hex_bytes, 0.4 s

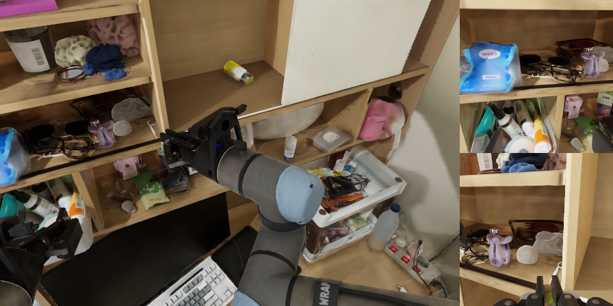R -124 397 497, -75 15 64, 65 0 76, 12. L -309 408 303, -28 30 91, 96 0 29, 87. Camera 1109, 0 66 75, 100 0 0

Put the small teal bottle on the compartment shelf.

8C0BF3B786AB7FA836FFF800800800800800800008
